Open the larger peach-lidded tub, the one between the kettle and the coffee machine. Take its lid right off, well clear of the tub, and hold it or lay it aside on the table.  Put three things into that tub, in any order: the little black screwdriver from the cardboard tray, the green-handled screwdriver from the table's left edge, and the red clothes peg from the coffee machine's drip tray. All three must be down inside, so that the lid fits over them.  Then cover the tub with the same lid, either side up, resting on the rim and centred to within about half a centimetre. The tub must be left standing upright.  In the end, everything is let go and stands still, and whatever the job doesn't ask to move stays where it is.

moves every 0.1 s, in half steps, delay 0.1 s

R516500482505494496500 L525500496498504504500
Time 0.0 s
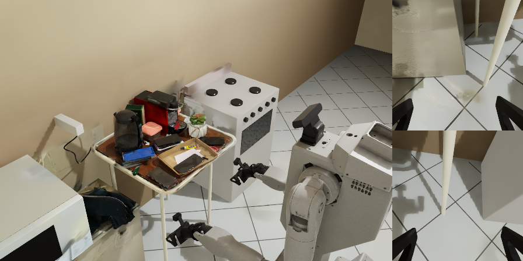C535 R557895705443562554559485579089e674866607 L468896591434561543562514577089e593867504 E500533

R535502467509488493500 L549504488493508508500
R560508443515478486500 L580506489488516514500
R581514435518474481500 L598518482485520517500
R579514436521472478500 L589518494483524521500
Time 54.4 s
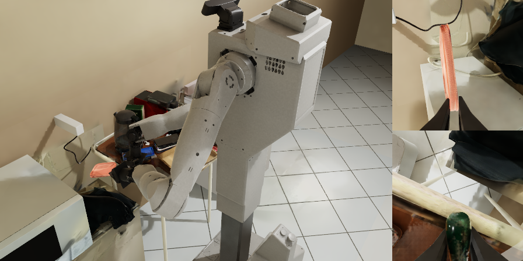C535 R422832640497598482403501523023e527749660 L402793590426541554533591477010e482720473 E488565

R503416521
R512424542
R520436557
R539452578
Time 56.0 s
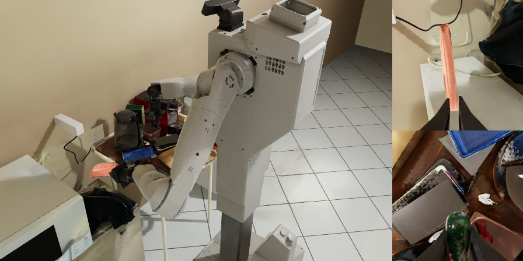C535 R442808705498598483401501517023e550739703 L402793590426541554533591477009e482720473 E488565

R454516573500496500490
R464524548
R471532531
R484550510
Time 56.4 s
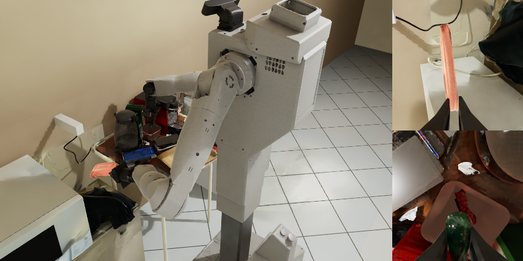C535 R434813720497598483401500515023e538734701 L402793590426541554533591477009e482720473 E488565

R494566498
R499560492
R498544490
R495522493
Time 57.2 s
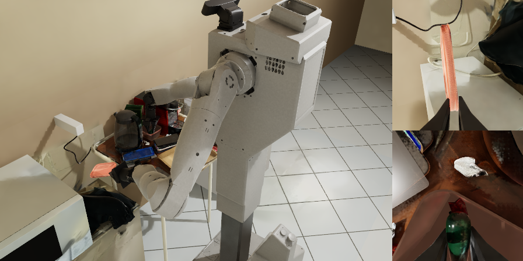C535 R434828720498598482401501514029e529734694 L402793590426541554533591477009e482720473 E488565

R497494497
R495494496
R497496497
hold
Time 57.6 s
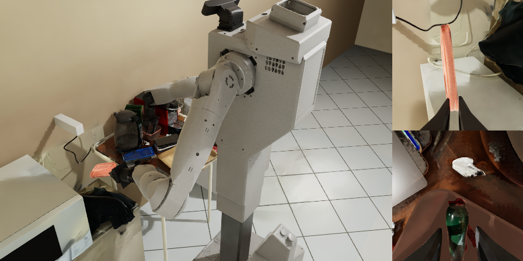C535 R434828720498598482401500514036e529734694 L402793590426541554533591477009e482720473 E488565

hold
R499496502
hold
hold
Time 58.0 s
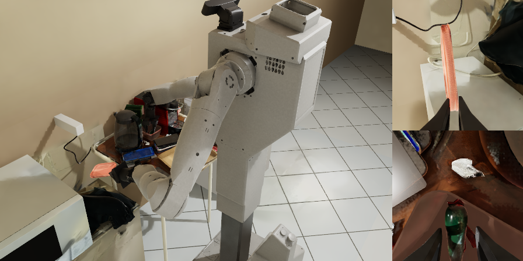C535 R433828720498598482401501514036e529734695 L402793590426541554533591477009e482721473 E488565

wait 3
R502472501 L516498521500502500491
R500448500 L530500541500506503491
R503424497 L550502571502510501491
R513414500 L556496592503510503491
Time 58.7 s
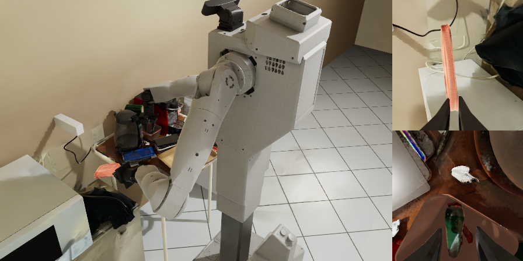C535 R432821718499598482401501512036e532734697 L407795593428542555533591474009e482722474 E488565

R527422486 L560490603505510504491
R540442468 L561492604505510504491
R559462445 L564494604506512502491
R572474430 L563494606505512504491
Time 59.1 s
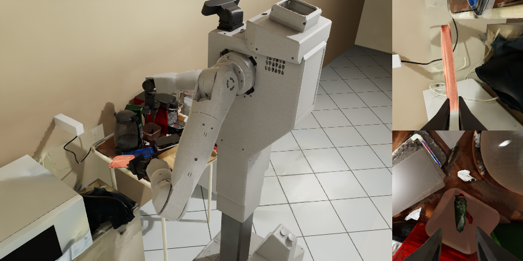C535 R436805714497598483401499513036e543735704 L421797612432540561529592472009e484732482 E488565

R587478440 L561494604505510504491
R594478457 L561494604505510504491
R609478485 L561494604503510503491
R618474506e621476552 L563496606503512503491
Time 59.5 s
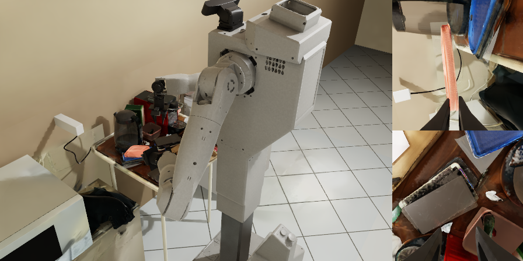C535 R451800702497598482401499512036e560738708 L436798631437538568524593471009e487742492 E488565

R624474527e624462558 L560494606505512504491e526552572
R627470542e627454555 L557494606505510504491e530552576
R629464546e632450549 L555498612504512501491
R637468545e636442544 L554500616503514500491
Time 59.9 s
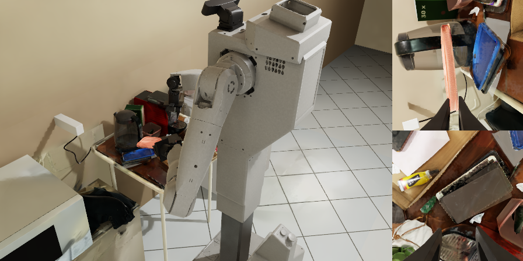C535 R471795705497598482401500512036e580734716 L449799650442536574519593470009e490752505 E488565

R633474542e629440536 L521492620505514504492
R627474539e622436530 L499488622506514505491
R595480531e590448521 L471490617505514504491
R563488519e558462515 L454490610502512504491
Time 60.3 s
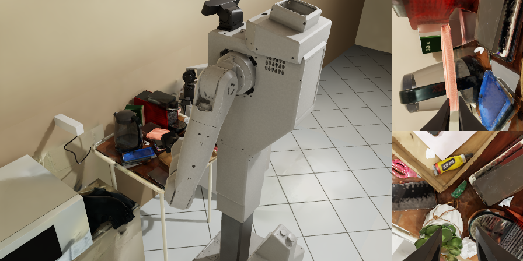C535 R492790712498598482401500513036e599726722 L454801672451534580515594470009e489759522 E488565

R532494509 L432488602502512504492
R516492500 L422486599503512505492
R511496499 L429492587503510503492
R511498499 L441498576503506503492
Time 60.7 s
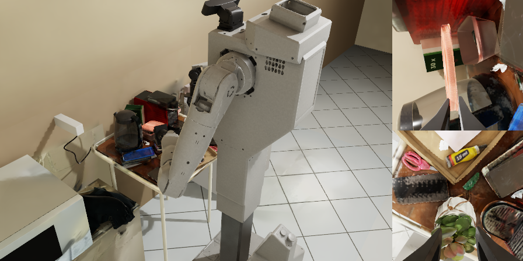C535 R498789714498598483401500514036e606721724 L443801690458533584510594468009e482760539 E488565

R509498502 L469516565
R506498500 L488530561502504501492
R503498497 L505532541
R503498497 L509522526
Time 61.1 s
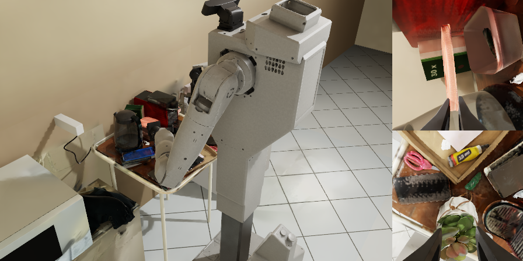C535 R499789714498598483401501514036e607721724 L435805702459531586507595469009e479760551 E488565

R503498500 L506506515
Re503486505 L504504511
R502496501e502486507 L504502508
R500494503 L504498508
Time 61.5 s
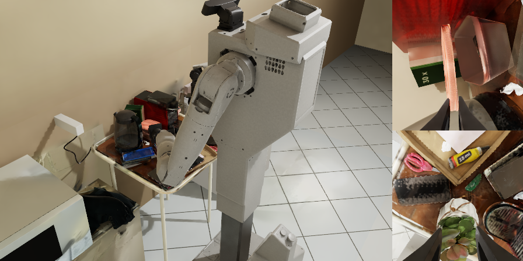C535 R499790714498598482401501513036e607720724 L436810703460531586508595469009e480761555 E488565

R496492502 L504496508
R498496499 L502494507
L502494507
L502492507
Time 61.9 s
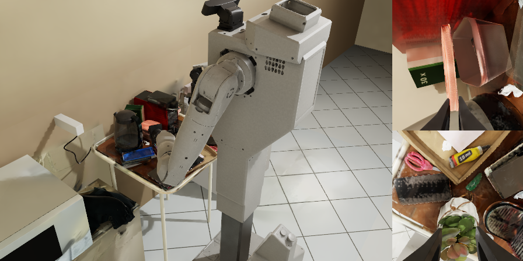C535 R499789714498598482401501513036e607720725 L437810704460532586508595469009e480761555 E488565

L502492507
L502492504
L500494503
hold
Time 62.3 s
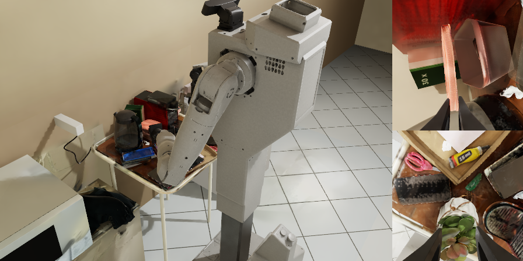C535 R499789714498598482401501513036e607720725 L437810704460531586508595469009e480761556 E488565

hold
L500496500
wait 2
L500506506
L502512510502500501492
L504514511
L505512510502502501492
L503506505
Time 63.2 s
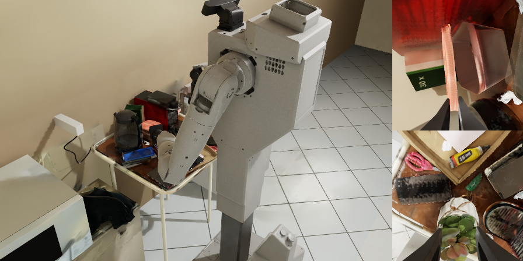C535 R499789714498598482401501513036e607720725 L437812706460530587507595470009e481761558 E488565

L499506504
L499508504
L501510508
L503504505
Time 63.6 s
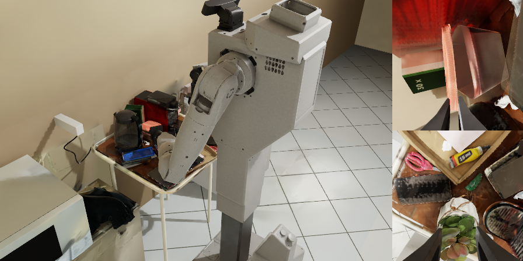C535 R499789714498598482401501513036e607720725 L437814707460530587507595471009e482761559 E488565

hold
hold
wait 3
L498498499500500500514
L498498499500500500507
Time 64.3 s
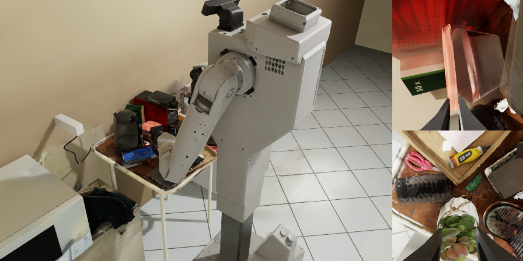C535 R499789714498598482401501513036e607720725 L438815708460529587507595471010e482762560 E488565

hold
hold
hold
hold
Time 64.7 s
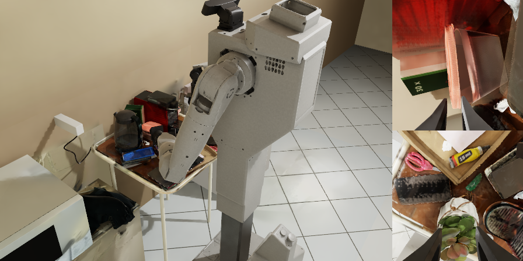C535 R499789714498598482401501513036e607720725 L438815708460530587507595471016e482762560 E488565

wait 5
L501506498497500497500
L500514497493500496500
L501520496491500495505
L500520497491500495505
L498514499491500495506
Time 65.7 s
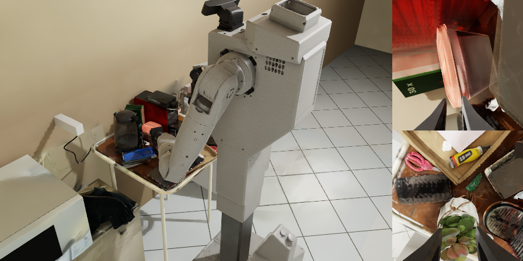C535 R499789714498598482401501513036e607720725 L438819706461535585509593466019e482761561 E488565

L500512500491500495500
L506498492
L510488482
L518474466
